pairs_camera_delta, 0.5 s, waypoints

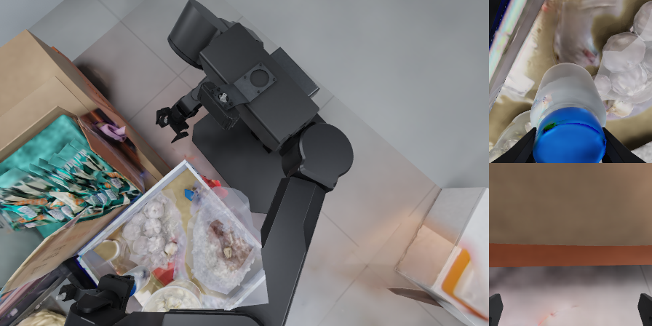R -337 -133 1024, -69 54 48, -63 -77 -4, 99. L -303 321 616, -1 13 99, 26 -96 13, 46. Base. Camera 801, 0 -15 -99

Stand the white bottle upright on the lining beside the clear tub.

R: position x=+0 y=+0 z=+0 rotation rx=+0.1 ry=+0.0 rz=+0.0 | L: position x=+9 y=+8 z=+7 rotation rx=-1.4 ry=+0.5 rz=+4.6 grip=-11 | base forward=+0 left=+0 turn_left=+0.0
